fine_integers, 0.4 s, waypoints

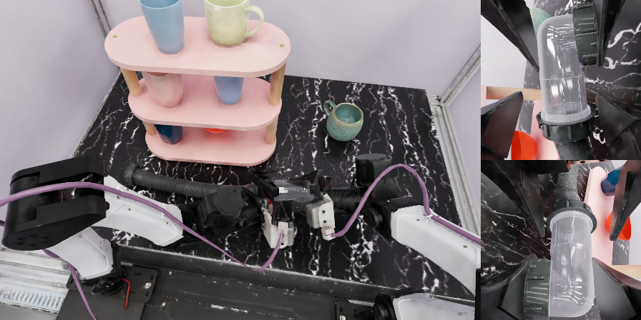R 230 -85 120, 3 94 -35, 63 25 73, 63. L 233 -39 122, 60 -76 -25, -52 -12 -84, 87. Camera -121 -14 767, 55 9 -83, 16 -99 0
23011,-8466,12000,-7989,-21792,-15289,6323,23279,-3905,12173,-13354,20129,-18578,8665

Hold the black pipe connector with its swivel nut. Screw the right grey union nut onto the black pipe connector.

23862,-8833,12208,-7930,-22356,-15696,4966,23683,-2559,12355,-13979,19371,-18112,8740
